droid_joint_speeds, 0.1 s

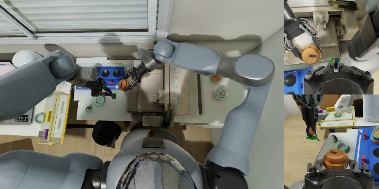R joints -145 -69 93 82 79 -10 -51, 385 150 162, -39 70 -60, 92 28 -27, 64. L joints 78 57 -29 -116 -73 -7 53, 320 200 234, -13 -39 -91, -99 15 8, 11. Camera 145 9 1002, 22 5 -97, 1 -100 -5

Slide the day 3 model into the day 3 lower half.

[0.00, 0.00, 0.00, 0.00, 0.00, 0.00, 0.00, 0.78, 0.06, -0.02, -0.04, 0.06, 0.00, -0.02, 0.01, 1.00]
